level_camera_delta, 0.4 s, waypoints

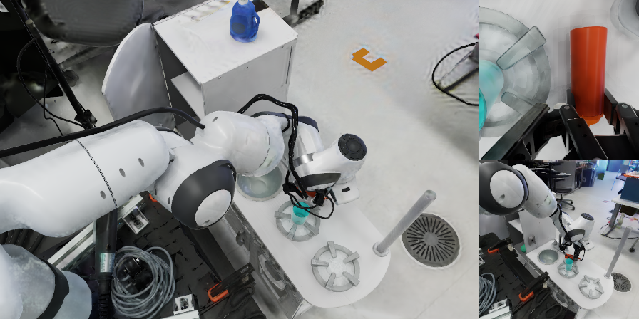R 242 1090 540, -3 99 15, 44 -12 89, 32. Camera 1113, 0 86 52, 100 0 0

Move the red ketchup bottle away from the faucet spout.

R498500500499501501468
